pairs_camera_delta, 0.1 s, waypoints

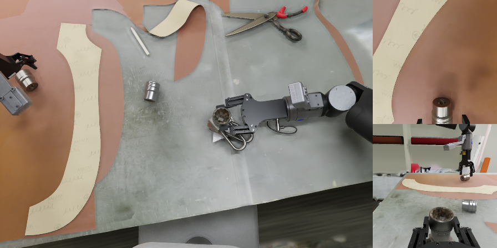R 85 -15 811, -99 14 3, -13 -96 23, 40. L -408 -118 882, 8 14 99, -76 65 -4, 70. Camera 867, -3 -24 -97

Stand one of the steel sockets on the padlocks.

R: position x=+0 y=+2 z=+7 rotation rx=-0.1 ry=+0.5 rz=-0.5 grip=-14 | L: position x=+2 y=+4 z=+16 rotation rx=-0.6 ry=+0.3 rz=+0.9 grip=-10
